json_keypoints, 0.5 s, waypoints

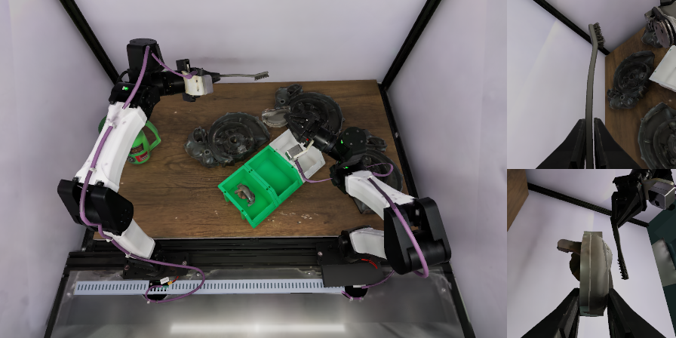R 325 -126 307, 59 79 15, -32 6 94, 22. L 416 66 388, 39 -87 -29, -64 -3 -76, 6. Camera -141 -13 916, 46 -1 -89, -6 -100 -2
{"right": {"points": [254.3, -221.4, 288.2, 332.1, -127.6, 286.8, 318.3, -125.1, 326.6]}, "left": {"points": [368.6, 170.3, 422.9, 407.2, 65.2, 377.9, 424.0, 66.1, 397.7]}}

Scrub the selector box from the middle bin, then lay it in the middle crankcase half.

{"right": {"points": [252.3, -227.9, 283.9, 325.4, -137.2, 314.3, 313.3, -134.9, 330.0]}, "left": {"points": [351.5, 155.9, 399.3, 374.0, 55.2, 337.1, 390.9, 54.4, 347.9]}}
